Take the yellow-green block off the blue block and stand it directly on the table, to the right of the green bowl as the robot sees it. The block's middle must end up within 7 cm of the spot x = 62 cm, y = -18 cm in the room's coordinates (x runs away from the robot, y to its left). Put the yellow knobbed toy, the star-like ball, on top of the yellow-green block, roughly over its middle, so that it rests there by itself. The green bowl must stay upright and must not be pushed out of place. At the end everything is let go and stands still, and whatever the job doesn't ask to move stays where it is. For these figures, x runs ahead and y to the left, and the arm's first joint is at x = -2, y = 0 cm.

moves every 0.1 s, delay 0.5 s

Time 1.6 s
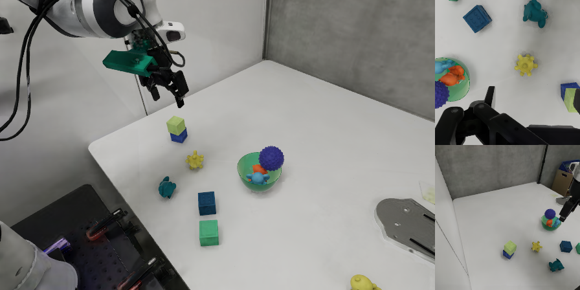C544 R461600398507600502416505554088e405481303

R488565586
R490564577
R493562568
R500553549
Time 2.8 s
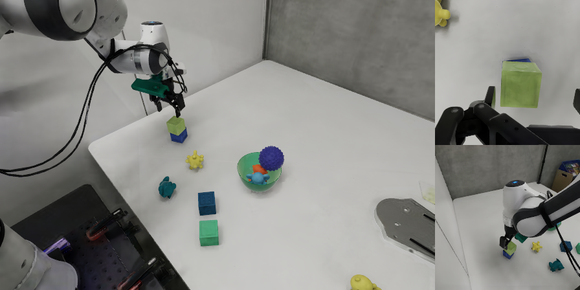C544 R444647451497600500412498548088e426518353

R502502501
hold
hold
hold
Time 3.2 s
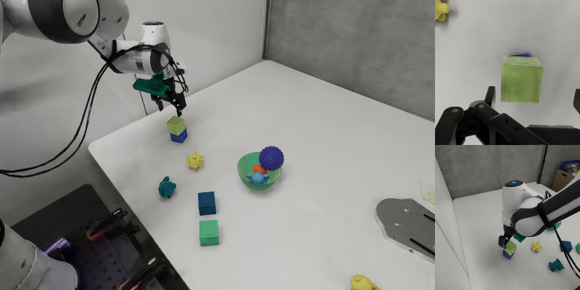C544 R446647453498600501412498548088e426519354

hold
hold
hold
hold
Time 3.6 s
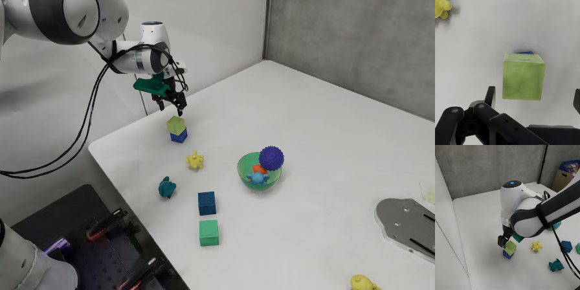C544 R446648454500600500413500548088e426520355

R503509497
R507520495500502500500
R506533496
R505543498
R502540503
R501533505
R501520507
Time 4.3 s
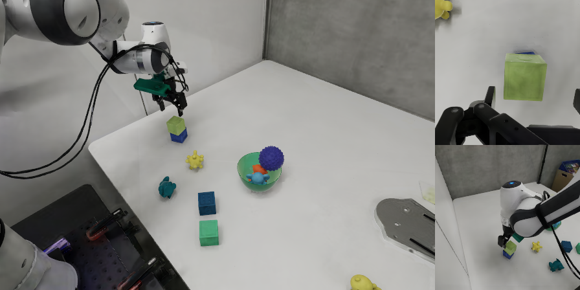C544 R447648453500600499413501549088e426521355

R501508508503500500500
R501501507503500499500
R501499506503500499500
R501499505
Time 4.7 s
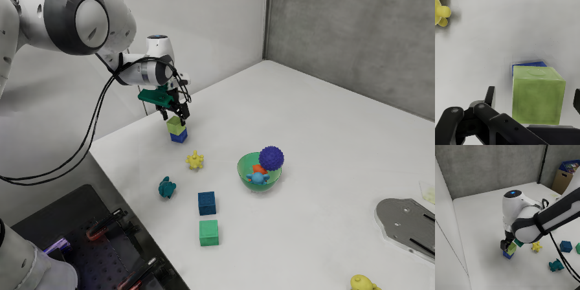C544 R448659451500600497413501550088e427526357

R501500504
R501500502
hold
hold
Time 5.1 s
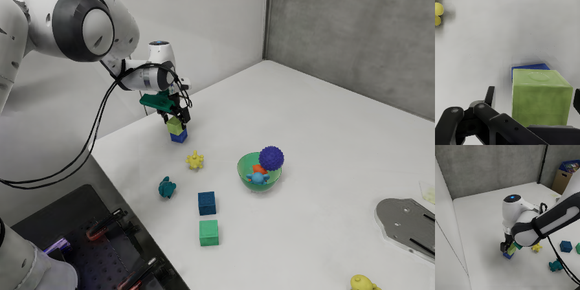C544 R448663452500600498413501550088e428529359

R499501499
R499501498
R499501498
hold
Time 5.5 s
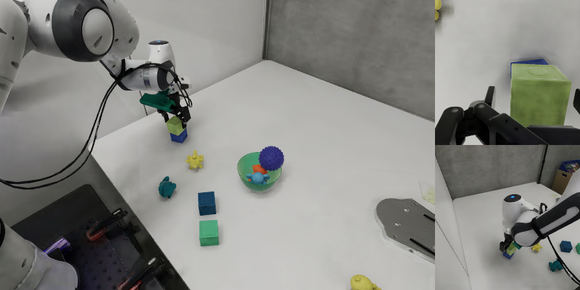C544 R448662453500600499413500550088e428529359

hold
hold
hold
R500499500500500500460
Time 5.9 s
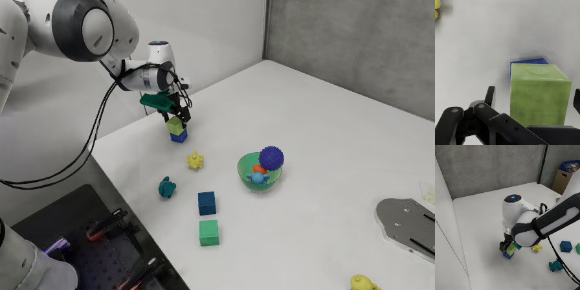C544 R448663453500600500413500550088e427529359

R500499500500500500460
R500499500500500500460
R500499500500500500460
R500499500500500500460
R500499500500500500460
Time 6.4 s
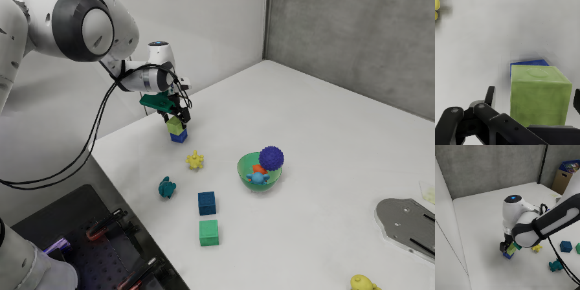C544 R448663453500600500413500550087e427529359

R500499499500500500460
R500499499500500500460
R500499499500500500460
hold
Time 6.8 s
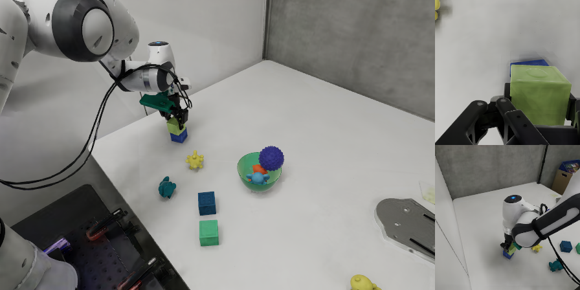C544 R448663453500600500413500550052e427529359

hold
hold
hold
hold
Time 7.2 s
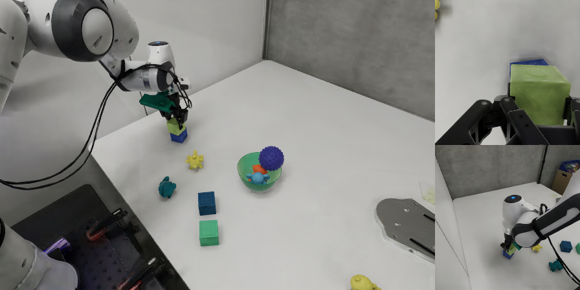C544 R448663453500600500413500550048e427528358

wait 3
R502489497
R504478494
R511465482
R516456470499499501490
R527454450499493501490
R533455435499487502490
R538461423499483502490
R539466419500480503490
R540472418500479503490
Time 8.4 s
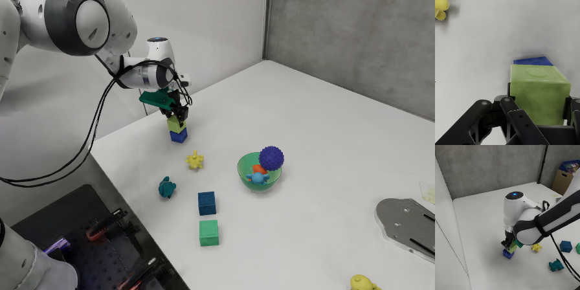C544 R450658451501600501414501551048e428524356

R540476420501478502490
R541480423501478502490
R542482426502478502490
R544485429502478502490
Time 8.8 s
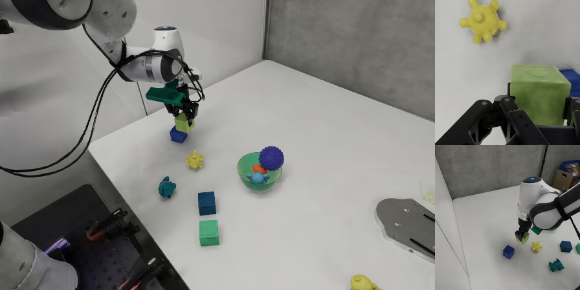C544 R463646434502600499409502542048e431511345

R547487431502478502490
R550490434502478501490
R553493437503478501490
R556497441503478501490
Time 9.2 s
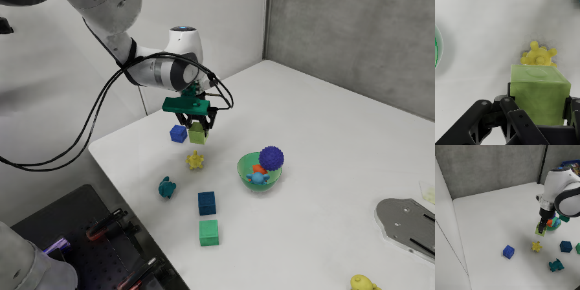C544 R479640409501600498403502524048e435500330

R560500444503478502490
R565506449502478502490
R571511454502478501490
R577524467502479501490
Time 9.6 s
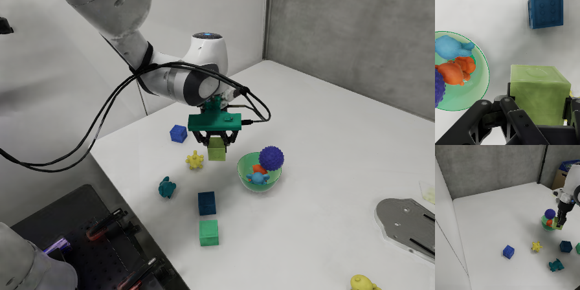C544 R495637385501600497400501505048e438495319

R583536476502479502490
R580555494502485502490
R576570508501490502490
R561578520501494502490
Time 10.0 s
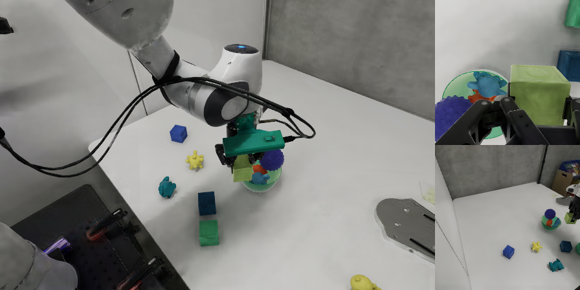C544 R513637364501600498401501485048e443496310

R548581526501495502490
R535573525501496502490
R528563522501497501490
R522547517501497500490
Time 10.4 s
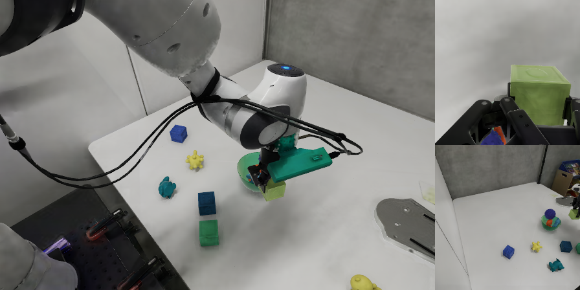C544 R534644353502600499405502469048e454504308

R519534512501497499490
R517521510501497499490
R515512508501497499490
R514507507
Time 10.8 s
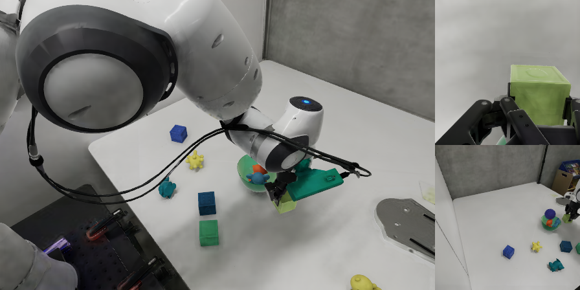C544 R543665357499600499405499467048e467522311

R512505507
R510505506
R509506506
R507506505
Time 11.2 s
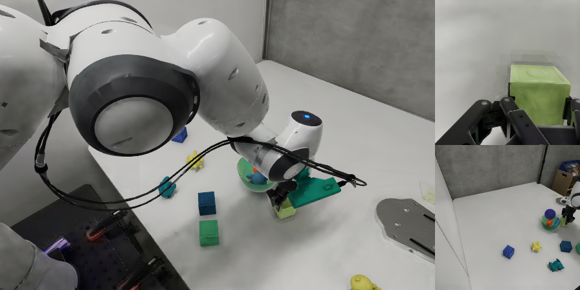C544 R545675359499600499406498467048e471531314

R505505503
R503503502
hold
hold
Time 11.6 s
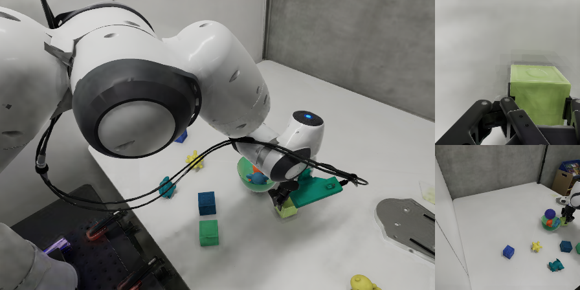C544 R547675359499600500406499466048e471532314

R499497500
R498498500
R498498499
R498498499
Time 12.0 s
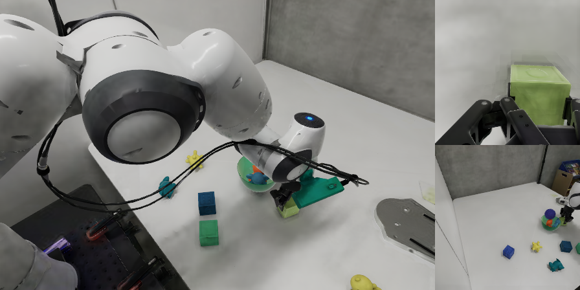C544 R549677360500600500407500464048e472535314

R498498499
R498498500
R498498500
R498498500
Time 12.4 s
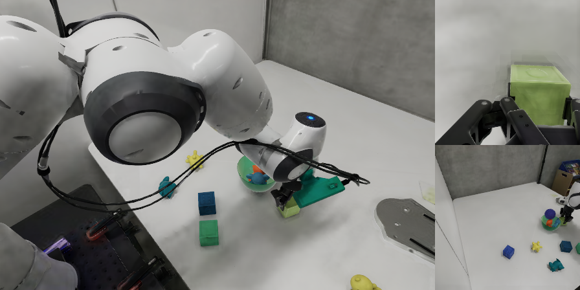C544 R549677360500600500407500464048e472535314

R498498500
R498498500
R498498499
R498498499
R498499499
R498499499
R498499499500500500540
R499500499500500500540
R500500500500500500540
R501500500500500499531
R501501500500500499522
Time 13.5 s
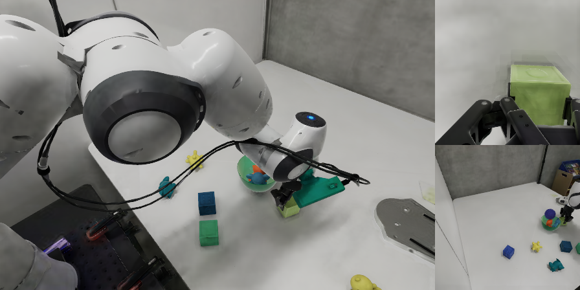C544 R549676361499600500406500465048e472535314

R500501500500500499513
hold
hold
R502500501
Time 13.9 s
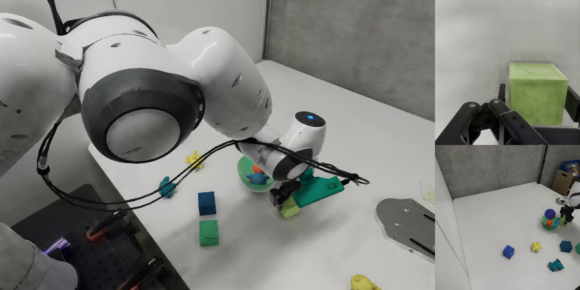C544 R548676360499600500406499465071e472535314

R502500501
hold
hold
hold
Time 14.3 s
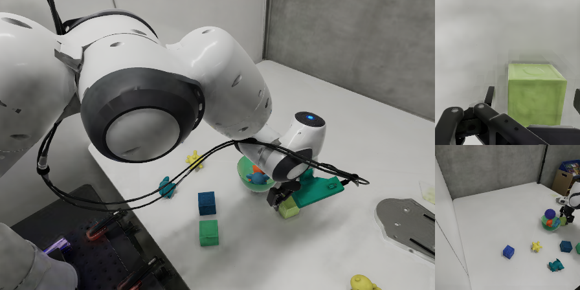C544 R548676360499600500406499465088e472534314

hold
hold
hold
hold
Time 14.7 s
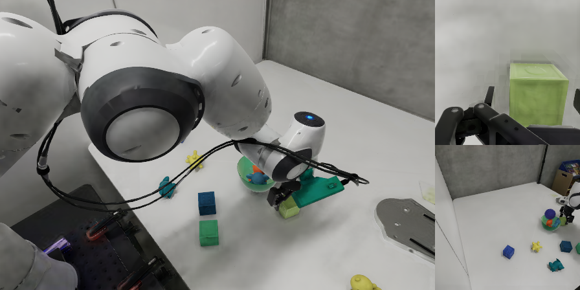C544 R548676360500600500406500465088e472534314

hold
R499488499
R497475499
R487455498
R476440497
R453434498500502502500
R433433500500502503500
R415445507500505503500
R405456512500507503500
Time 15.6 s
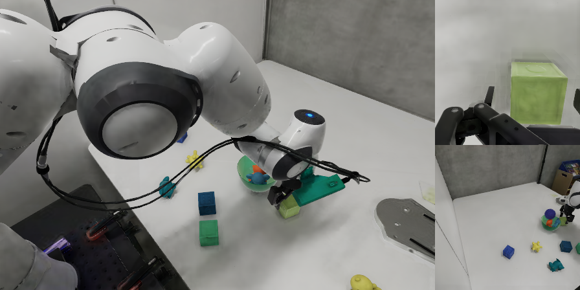C544 R549673360501600500407501464088e471531314

R402470522500509502500
R404481530500510501500
R410490539501510501500
R416496546501511500500
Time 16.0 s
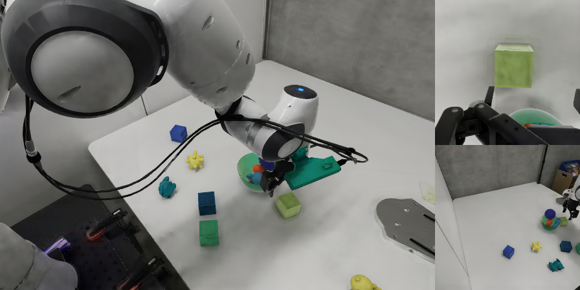C544 R540656361502600500406502465088e463516313

R424503553501511500500
R430507557501511500500
R438512562501510500500
R444516565500510500500
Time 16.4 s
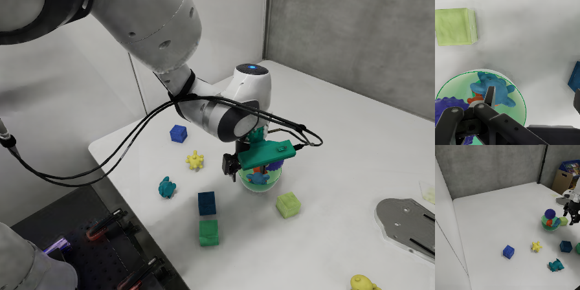C544 R512648369500600499404500472088e449502314

R455521562500508500500
R466525560500506500500
R481527549500503500500
R492528539
